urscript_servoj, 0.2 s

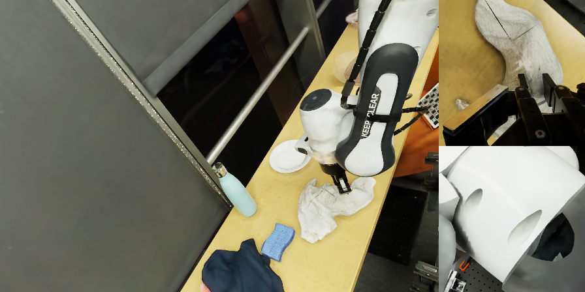R joints -16 51 8 -114 -23 164 -24, 556 -57 82, 0 0 -100, -57 82 0, 23. Camera 332 358 777, 67 -44 -60, -73 -51 -45
servoj([-0.2878, 0.8896, 0.1370, -1.9860, -0.4007, 2.8566, -0.4192])
rq_move(190)

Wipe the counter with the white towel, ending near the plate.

servoj([-0.2913, 0.8955, 0.1398, -1.9779, -0.3986, 2.8522, -0.4228])
rq_move(255)
